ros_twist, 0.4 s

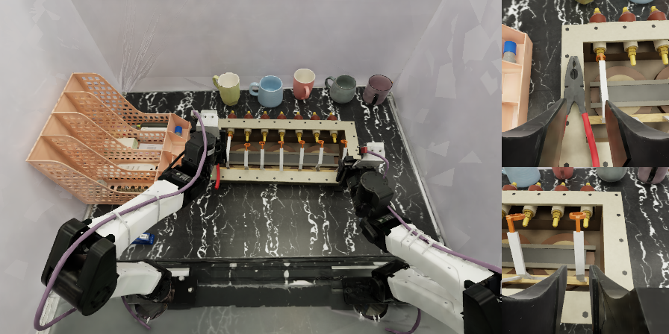R 332 -230 156, 99 0 -16, -1 -100 -3, 24. L 383 160 176, 93 -6 -37, -7 -100 0, 38. Camera -94 31 847, 51 2 -86, 1 -100 -2

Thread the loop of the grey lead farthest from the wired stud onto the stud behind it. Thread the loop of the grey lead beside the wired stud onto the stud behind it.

right_twist: {linear: {x: 0.000, y: 0.000, z: 0.000}, angular: {x: 0.00, y: 0.00, z: 0.00}}
right_gripper: {position: 0.024}
left_twist: {linear: {x: -0.108, y: -0.055, z: 0.018}, angular: {x: -0.02, y: -0.21, z: -0.02}}
left_gripper: {position: 0.031}
